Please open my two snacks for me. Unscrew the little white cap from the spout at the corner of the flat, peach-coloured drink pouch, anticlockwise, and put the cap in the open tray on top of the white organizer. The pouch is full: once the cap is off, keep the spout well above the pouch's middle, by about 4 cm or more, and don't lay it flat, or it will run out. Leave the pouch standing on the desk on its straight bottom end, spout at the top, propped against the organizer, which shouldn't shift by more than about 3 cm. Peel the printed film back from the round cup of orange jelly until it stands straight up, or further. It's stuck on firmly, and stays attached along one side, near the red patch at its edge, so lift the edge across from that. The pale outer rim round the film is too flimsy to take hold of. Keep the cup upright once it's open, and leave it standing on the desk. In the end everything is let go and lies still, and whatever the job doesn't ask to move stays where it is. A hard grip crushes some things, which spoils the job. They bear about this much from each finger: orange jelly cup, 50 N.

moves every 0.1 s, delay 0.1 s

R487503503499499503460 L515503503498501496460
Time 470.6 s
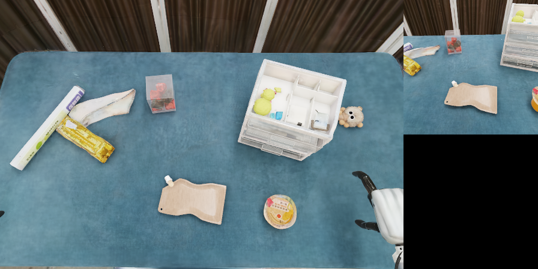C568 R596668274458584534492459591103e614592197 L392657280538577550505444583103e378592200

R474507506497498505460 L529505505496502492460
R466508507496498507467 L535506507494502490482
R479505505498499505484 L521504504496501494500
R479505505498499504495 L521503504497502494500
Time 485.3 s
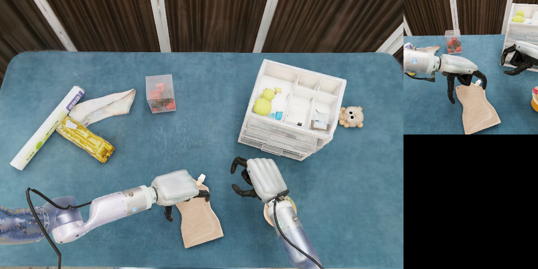C568 R525686291418557505493481598026e596617223 L495696272528583451588498547097e424596256

L490493500490485494500
R494502500500495495500 L491493500489485493500
R488504500501489490500 L491493501489486493500
R485503501502486489500 L491494500489486493500
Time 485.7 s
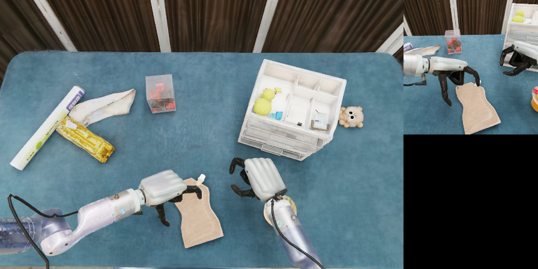C568 R524687291421561501487481597026e596616225 L492693272546571446577499564097e418597254

R487504501502487488500 L490493500489486493500
R487504501502487488500 L490493500489485494500
R486504500501487489500 L490493500489485494500
R487504501502487488500 L491494500489486493500e483503489
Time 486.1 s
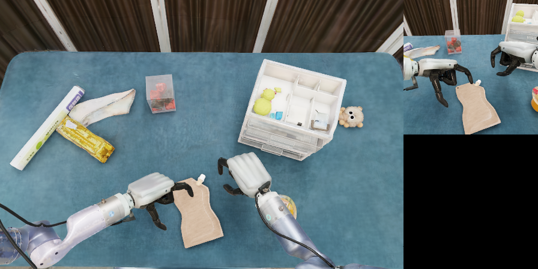C568 R518689291433574489465483592026e593610232 L488691271562557446563505578097e413598251

R487504501502487488500 L490494500489486493500e483503489
R488505502501487488500 L490494499489486493500
R489506503501487488500 L490495499489485494500
R491506505502487488500 L490494500489485494500
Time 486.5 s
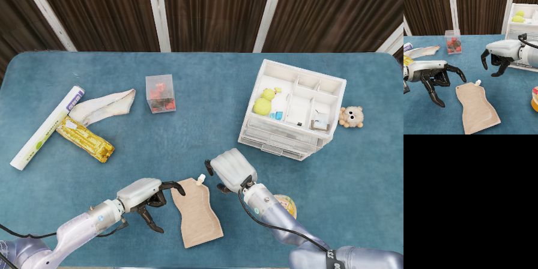C568 R513691291450584480446488583026e587605239 L485689270577542452547513587098e407598248

R491507505502487488500 L490494500489485493500
R492508507502487488500 L490494501489486493500
R493508507501486489500 L490494500489486493500
R493509507502486488500 L490494500489486494500
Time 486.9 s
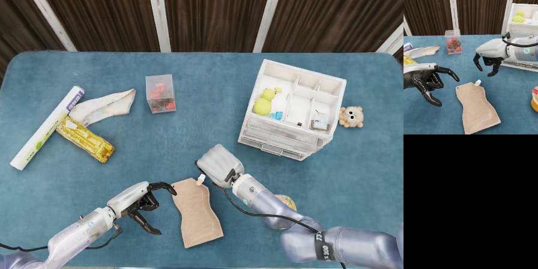C568 R510694294469592474430497572026e580600245 L481686270589526464530524592098e402598244

R494509508503486487500 L490494499489485494500
R492510507502487488500 L490494500489485494500
R493511507501487488500 L490494500489485493500
R495513504501490492500 L492496500492489495500
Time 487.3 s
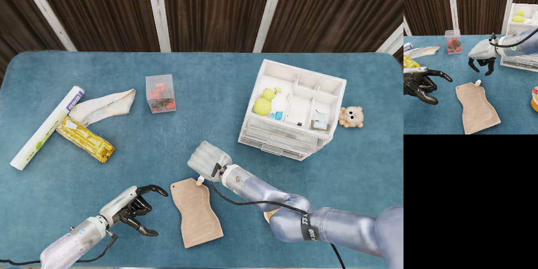C568 R508698297491596473419509558026e573598249 L478684269597513480514538592098e399598241

R496512502501494495500 L494497500495493497500
R498511500500497497500 L496497501497495498500
R497508501 L497498501497496498500
R497506501501498499500 L497498501497497498500
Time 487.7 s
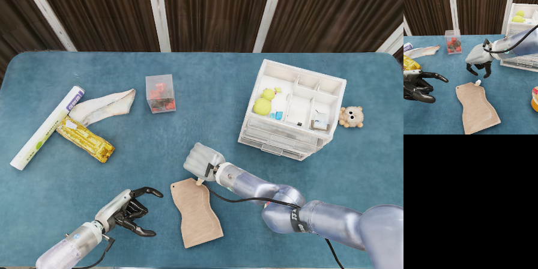C568 R507703298500596473415514551026e570600250 L476683268599508488507544590098e397597240

R498507500501498498500 L497498501498497499500
R499507501500498498500 L497498500498497499500
R498507501500498498500 L498498501498496498500
R498504501 L498499501498497499500
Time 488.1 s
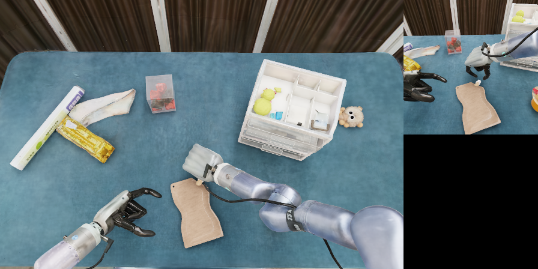C568 R506706299502596473415516550026e568603250 L475682268599506491505546588098e396597239

R498501499
hold
hold
hold
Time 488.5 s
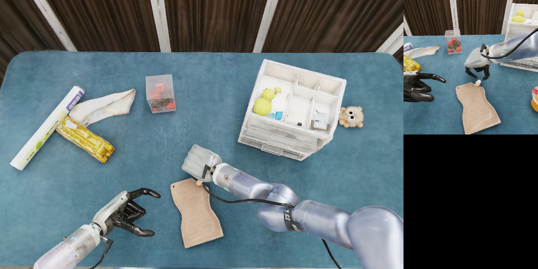C568 R506707299503596474414516549026e567604250 L475682268600505493504548588098e396597239

R498502500
R498505499502500499500
R498504498
R497505496501502500500
R498506498503501499500
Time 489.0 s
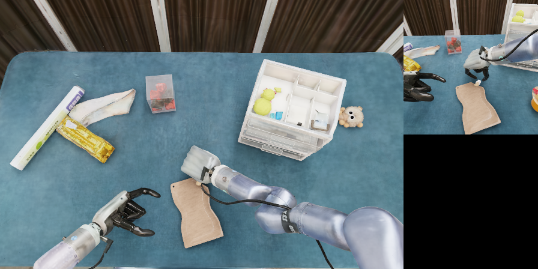C568 R506708299505597477414516549026e567605250 L475682268600505493504548588098e396597239

R496506496
R497505498
R499506500
R499506500
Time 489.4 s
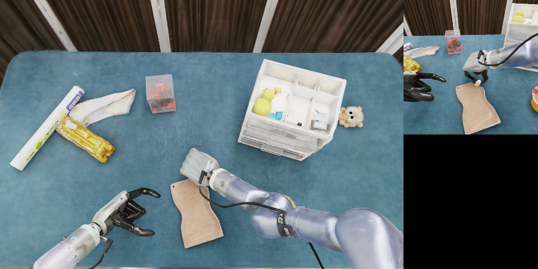C568 R505710298505598478415516550026e565606249 L475682268600505493504548588098e396597239

R499505499
R499503499
R500503500
R500503500
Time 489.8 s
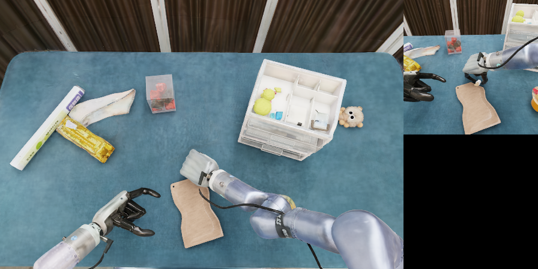C568 R505712298505598479415516550026e565608249 L475682268600505493504548588098e396597239

R500503500
R499503500
R500500500
R500500500
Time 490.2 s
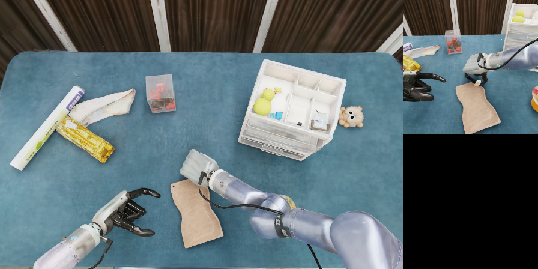C568 R505713298505598479415515550025e564609249 L475682268600505493504548588098e396597239

hold
hold
hold
R500499500
hold
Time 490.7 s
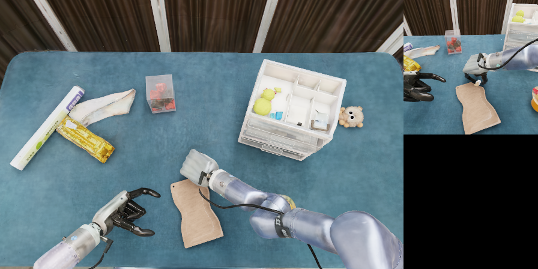C568 R505713298505598479415515550025e564609249 L475682268600505493504548588098e396597239

hold
hold
hold
R499499500500500500476
R499499500500500500476
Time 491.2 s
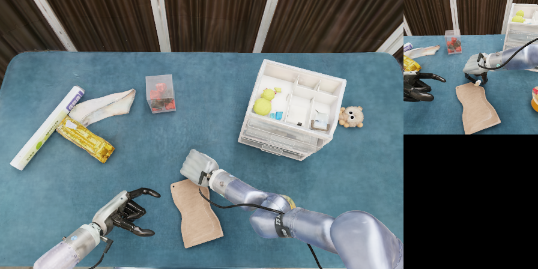C568 R505713298505597478415516550020e564609249 L475682268600505493504548588098e396597239

R500499500500500500490
R500499500500500500490
R500500500500500500490
hold
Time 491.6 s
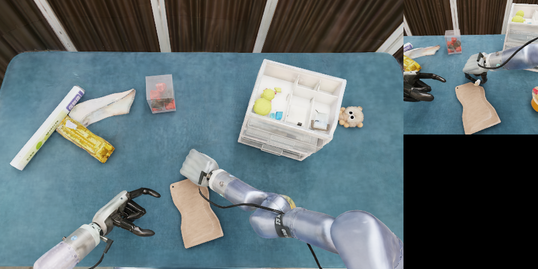C568 R505713298505597478415516550015e565609249 L475682268600505493504548588098e396597239

R503489497508500501490 L504500500500500500460
R506478494515500501490 L508500500500500500460
R510476492514503503490 L511500500500500500482
R510476493515503503490 L511501499
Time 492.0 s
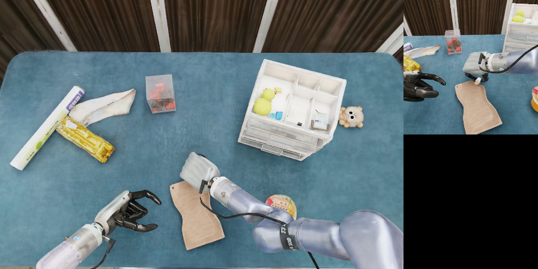C568 R506707297506600493414508550015e568608248 L476682269600505493503548588060e397597240

R510476493516502502490 L511500499
R510476492516502502490 L510500499
R510475493516501502490 L510500500
R508475492516501502490 L511501500
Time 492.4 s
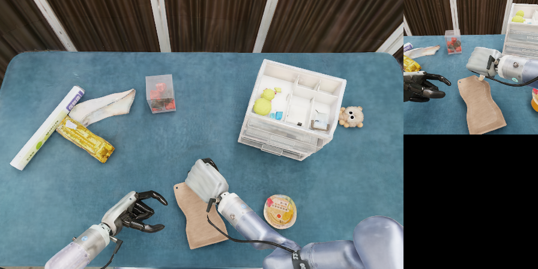C568 R509696294504598517415494552015e574610245 L480682268600506493503548588060e399599242

R507476491516501502490 L511500500
R507477491516500502490 L511500499
R508474491516500502490 L511500499
R508470491516501502490 L511500499
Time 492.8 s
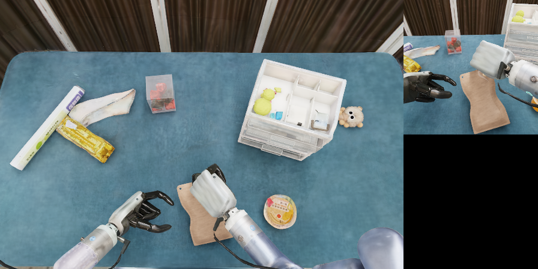C568 R512686291503591540415481549015e578615241 L485683268600506493503548588060e402601243

R507467492515501502490 L509501500
R505466493513500502490 L508501500
R504472495510500502490 L507500500
R505471496509500502490 L507500500
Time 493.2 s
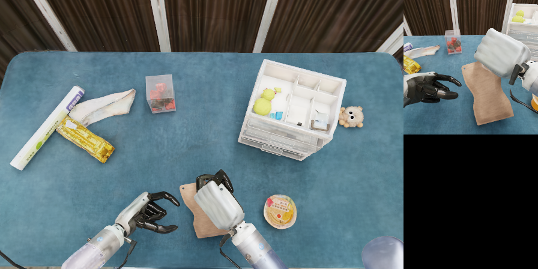C568 R515673288502581558415470544015e580617238 L488683268600505493503548588060e404603245

R506470495509500501490 L507500499
R505471496509500501490 L507500499
R503484498505501501490 L504500500
R502487498504501501490 L504500500
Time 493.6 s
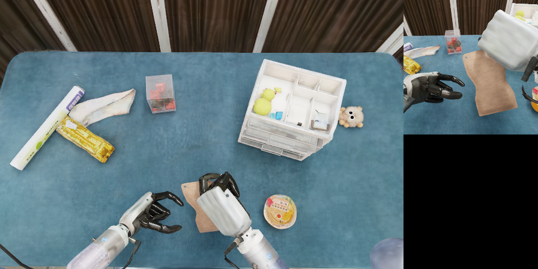C568 R516662287501574568416464540015e583616237 L490683268600505493503548588060e406604246

R503486498504500501490 L504501499
R502485498504500501490 L504500499
R503488498503500500490 L503500500
R502490498503500501490 L502500500
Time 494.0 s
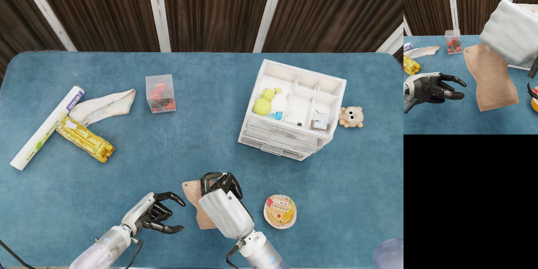C568 R517657286501570571416462538015e583616237 L492683267600505493503548588060e407604246

R502491499 L502501500
R502493499502500500490 L502501500
R502492499502500500490
R502492499503500500490 L502500500
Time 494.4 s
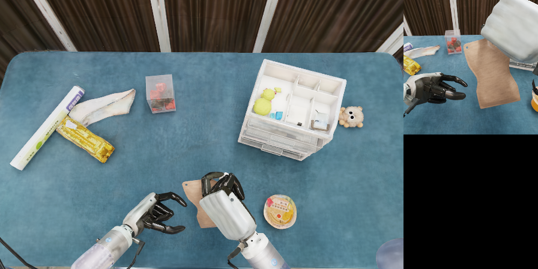C568 R518654286501568573416461537015e584615237 L492683267600505493503548588060e407605246

R501494499
R501497499
hold
hold
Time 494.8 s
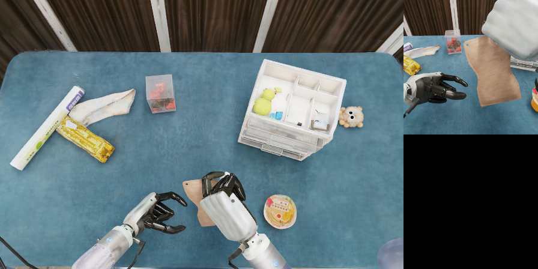C568 R518652286501566575416460536015e584615237 L493683267600505493503548588060e408605246

hold
L511501500
L521502500501500499500
L515501500
L512502500
L514502501
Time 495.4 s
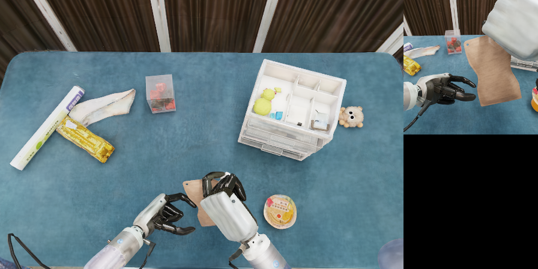C568 R518652285501566575416460536015e585615237 L499683267600504493504547588060e412608247

L516501500
L507501501
L506501501
L507502501
